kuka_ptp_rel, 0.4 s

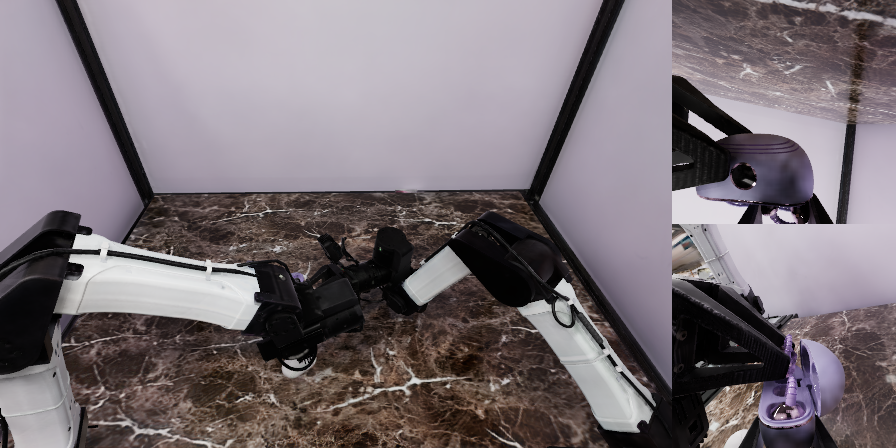R joints 47 145 81 70 -72 24, 276 75 96, -41 91 4, 86 40 -30, 27. L joints -70 106 72 -46 -59 90, 258 112 126, 83 21 -52, -34 93 -17, 28. Camera -179 13 651, 77 0 -64, 0 -100 -1

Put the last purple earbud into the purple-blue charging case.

R: PTP_REL {A1 0.00, A2 0.00, A3 0.00, A4 0.13, A5 0.00, A6 0.00}
R: GRIP(0.0)
L: PTP_REL {A1 -0.03, A2 0.16, A3 0.04, A4 0.07, A5 -0.01, A6 -0.07}
L: GRIP(24.2)
